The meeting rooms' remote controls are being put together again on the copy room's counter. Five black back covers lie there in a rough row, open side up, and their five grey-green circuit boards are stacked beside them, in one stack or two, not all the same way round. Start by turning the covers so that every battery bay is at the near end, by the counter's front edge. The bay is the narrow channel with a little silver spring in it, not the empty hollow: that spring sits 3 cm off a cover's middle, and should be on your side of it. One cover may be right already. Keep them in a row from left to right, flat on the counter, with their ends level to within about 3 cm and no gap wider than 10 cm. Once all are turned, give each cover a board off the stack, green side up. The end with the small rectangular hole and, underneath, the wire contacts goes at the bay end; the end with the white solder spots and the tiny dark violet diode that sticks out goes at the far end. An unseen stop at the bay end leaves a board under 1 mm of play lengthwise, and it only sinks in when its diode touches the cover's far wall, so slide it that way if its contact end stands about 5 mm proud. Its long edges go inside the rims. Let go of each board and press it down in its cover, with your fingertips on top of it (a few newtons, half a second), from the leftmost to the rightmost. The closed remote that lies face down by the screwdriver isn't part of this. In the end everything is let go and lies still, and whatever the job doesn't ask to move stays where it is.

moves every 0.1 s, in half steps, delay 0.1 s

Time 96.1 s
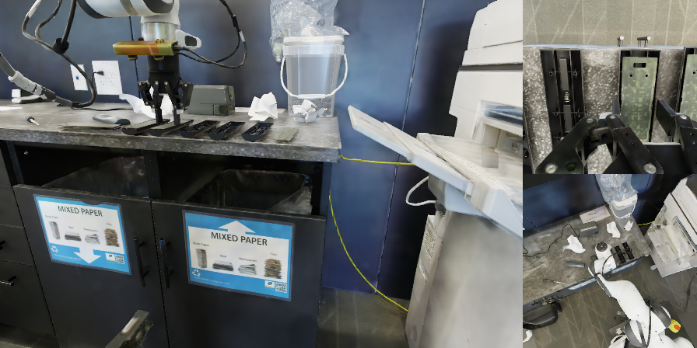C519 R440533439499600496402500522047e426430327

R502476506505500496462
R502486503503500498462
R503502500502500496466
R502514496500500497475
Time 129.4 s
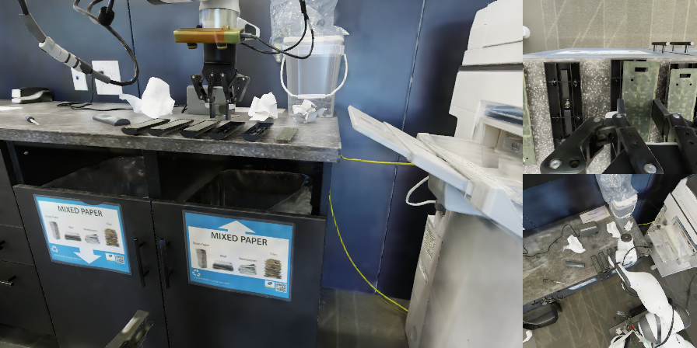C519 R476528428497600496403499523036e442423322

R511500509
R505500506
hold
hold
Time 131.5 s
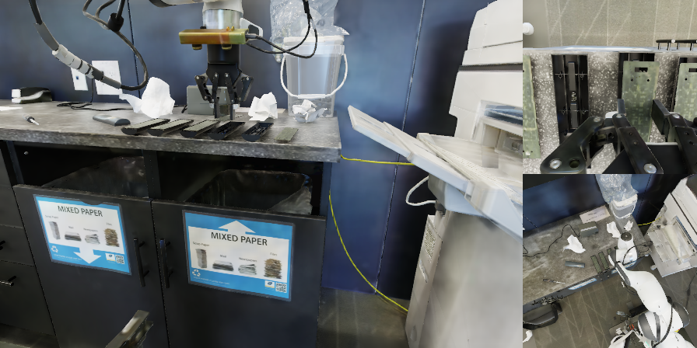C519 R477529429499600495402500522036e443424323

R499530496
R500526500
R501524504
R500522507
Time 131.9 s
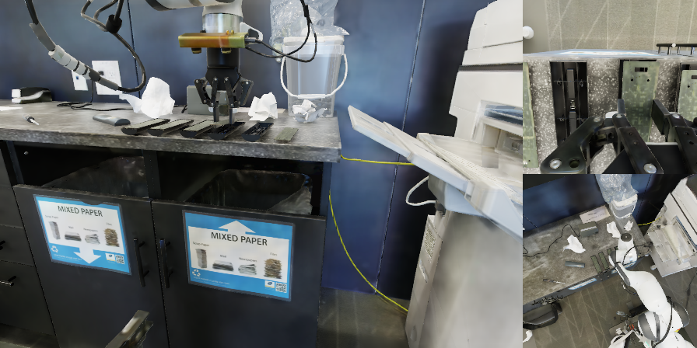C519 R477531428498600494402500522036e443425323

R501520509
R501518512
R502516513
R502516516
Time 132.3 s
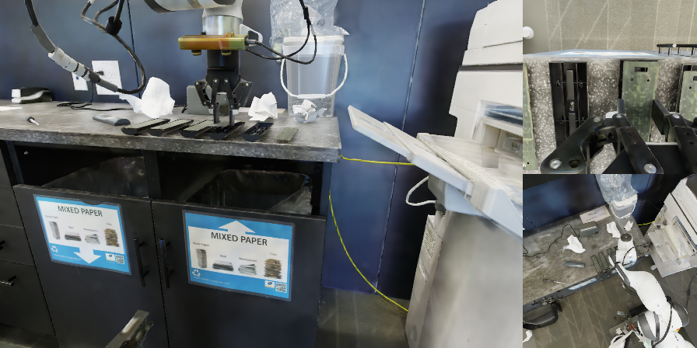C519 R477532428498600494402500522036e443425323

R502514516506500498490
R503514518506500498490
R502514516
R502514513
R502514513
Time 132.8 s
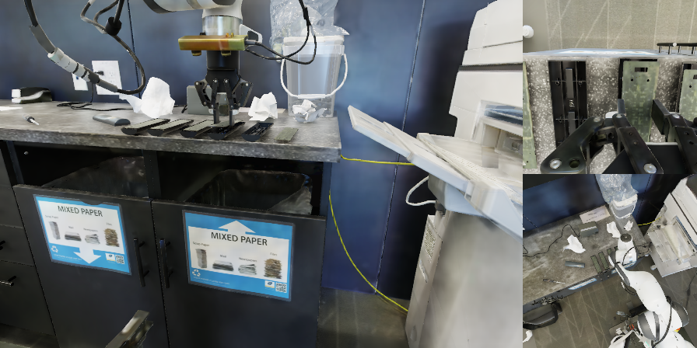C519 R477532428499600494402500522036e443425323

R504514512
R501514509
R500510507
R500504503
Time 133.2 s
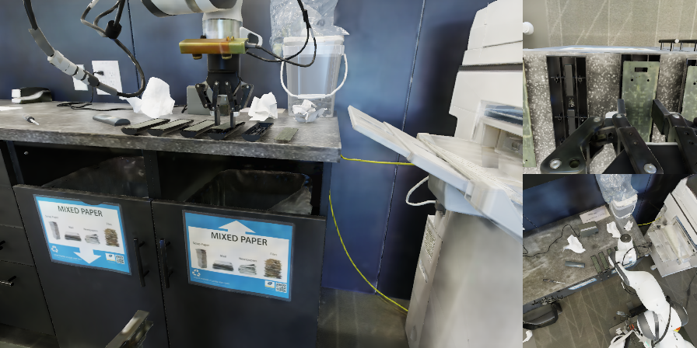C519 R478533429499600496402500522036e443426324

hold
R498496501
R498496501
R498496501
R498496501
R498496501
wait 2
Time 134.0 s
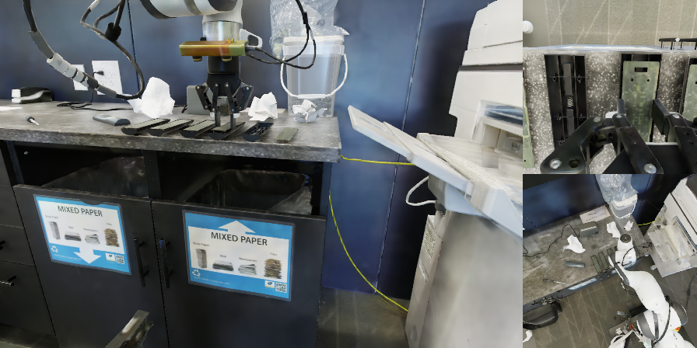C519 R478534430499600496402500522036e443426324

hold
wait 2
R500500497500500500514
R500500497500500500511
R500500497500500500511
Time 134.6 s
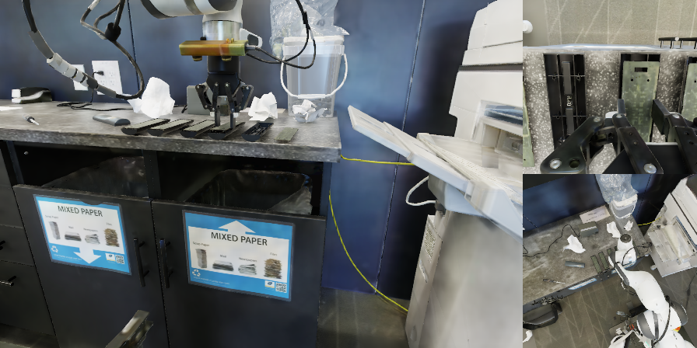C519 R478534430499600497402500522039e443426324

R500500497500500500505
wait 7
R500488500
R501478504503500500500
R501472509
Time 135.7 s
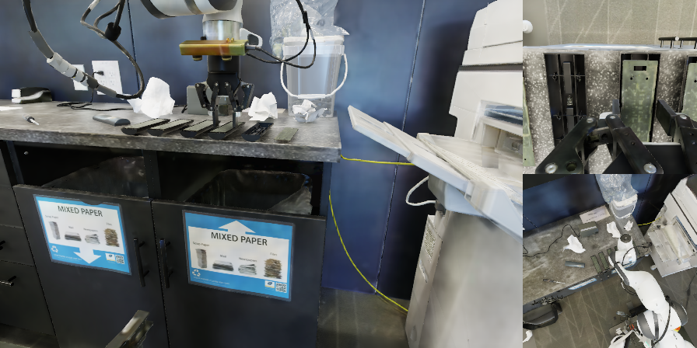C519 R478533430499600497402500522047e443426324

R502472513504500499500
R502484513503500500462
R503496510502500499462
R501512509502500499466
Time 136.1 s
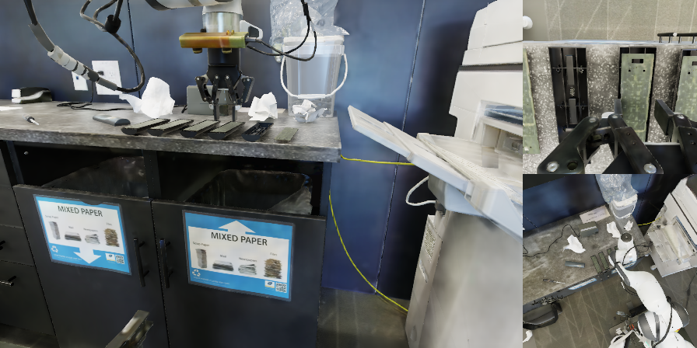C519 R478530431500600499402500522043e443425323

R501522509502500499475
R501524509502500499484
R502528506500500500493
R500530507
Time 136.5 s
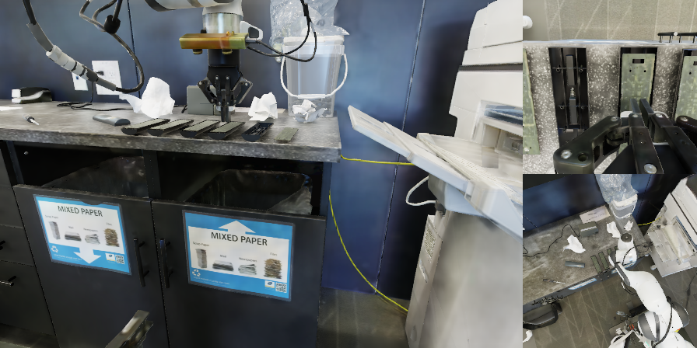C519 R478530431500600499402500522008e443425323

R500530507
R501530504
R500530503
R498526501
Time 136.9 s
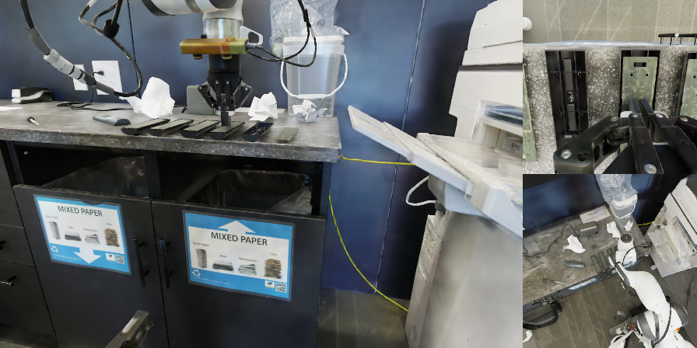C519 R478533431500600499403500522009e443425324

R498520504
R497516507
R497516507
R496516505
R496516505
R496516505
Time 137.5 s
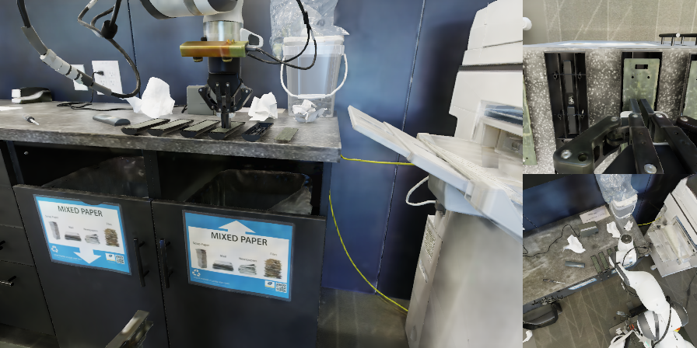C519 R478534430500600499403500523009e443425324

R498516504
R498516504
R498516504
R498516504
R498516504
R498516504
R498516504
R498516504
R498480504
R498444504
R506442501
R515442497
